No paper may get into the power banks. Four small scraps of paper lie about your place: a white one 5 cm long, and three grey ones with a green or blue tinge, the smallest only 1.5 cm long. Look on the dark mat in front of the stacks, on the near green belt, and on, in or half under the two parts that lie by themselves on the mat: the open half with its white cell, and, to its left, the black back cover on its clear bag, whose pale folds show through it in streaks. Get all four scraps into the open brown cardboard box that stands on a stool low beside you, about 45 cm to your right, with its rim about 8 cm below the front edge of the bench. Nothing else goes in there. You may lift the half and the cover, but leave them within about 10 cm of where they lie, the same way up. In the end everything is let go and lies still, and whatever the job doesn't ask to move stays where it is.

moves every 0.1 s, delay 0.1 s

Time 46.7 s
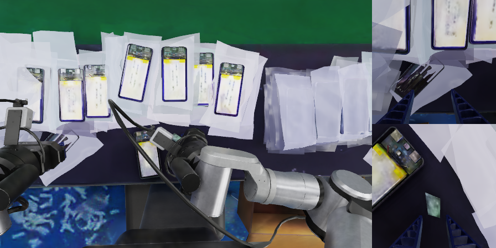C596 R505704222474596514554502584032e582634198 L428679224500598518600500502051e376574194

R496502504
R495501504501501499500
R498501502
hold
hold
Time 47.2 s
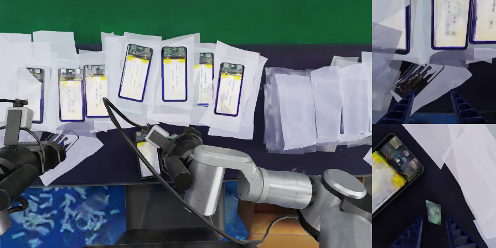C596 R503705223476596515555501583032e579635198 L428679224500598518600500502051e376574194

hold
R501503499
R501506499
R501507499
R502507499
R502505499
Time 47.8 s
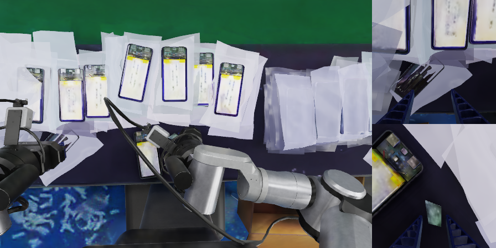C596 R503707223476596516555501583032e579636198 L428679224500598518600500502051e376574194

R502504499
R501503499
R501503499
R501503500
R501502500
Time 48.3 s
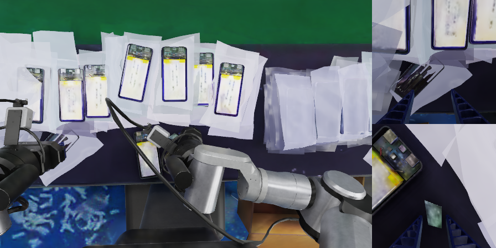C596 R503709222476596516555501583032e579636197 L428679224500598518600500502051e376574194

R501502500
R501502499
R500500500
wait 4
R500501500
R500501500500500500468
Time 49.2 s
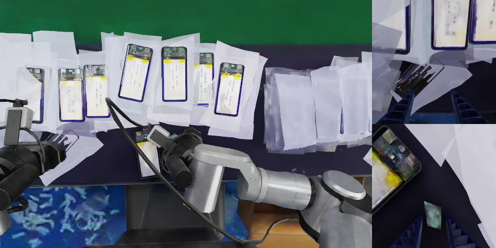C596 R503709223476596516555500583032e579636197 L428679224500598518600500502051e376574194

R500502500500500500468
R500501499500500500481
R500501499500500500481
R500497499500500500481
R500493499
